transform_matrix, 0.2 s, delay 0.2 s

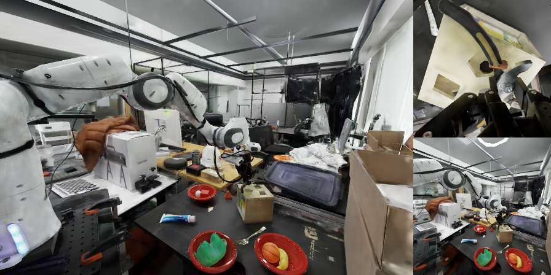R 804 -24 174, 15 -9 -98, 9 99 -8, 26. Camera 169 -563 574, 56 80 -20, 82 -57 0
matrix: -0.984 0.090 0.154 0.804 0.077 0.993 -0.092 -0.024 -0.161 -0.079 -0.984 0.174; gripper: 0.026

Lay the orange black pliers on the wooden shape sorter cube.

matrix: -0.979 0.092 0.183 0.820 0.079 0.994 -0.081 -0.035 -0.189 -0.064 -0.980 0.158; gripper: 0.000
